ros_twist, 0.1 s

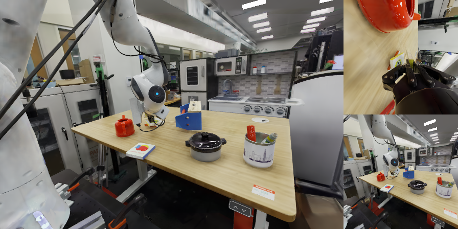R 608 186 85, 53 71 -47, 29 37 88, 14. Camera -24 -431 331, 79 55 -28, 55 -83 -8

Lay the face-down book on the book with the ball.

twist: {linear: {x: 0.000, y: -0.004, z: 0.000}, angular: {x: 0.00, y: 0.00, z: 0.00}}
gripper: {position: 0.000}
